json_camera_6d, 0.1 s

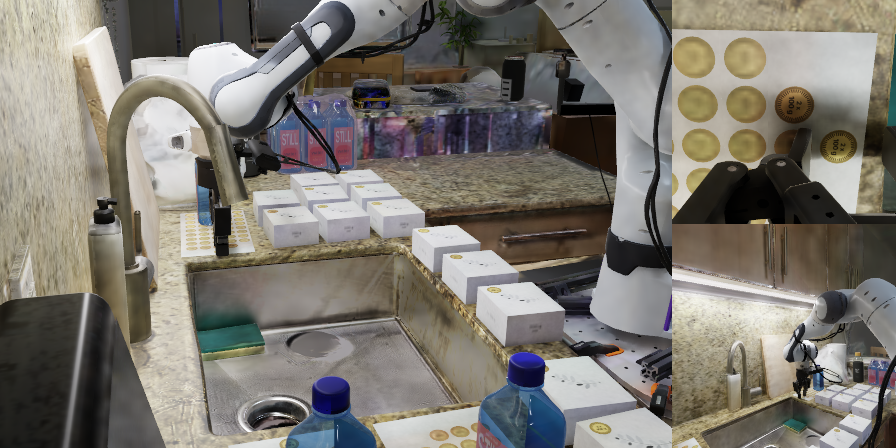R -201 39 1278, -1 95 30, 23 29 -93, 39. Camera 459, 0 -95 -32
{"arm": {"position": [-0.201, 0.039, 1.278], "rotation": [0.974, -0.062, 0.218, 0.226, 0.295, -0.928], "gripper": 0.039}}

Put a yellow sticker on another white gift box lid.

{"arm": {"position": [-0.204, 0.037, 1.280], "rotation": [0.976, -0.069, 0.207, 0.218, 0.309, -0.926], "gripper": 0.040}}
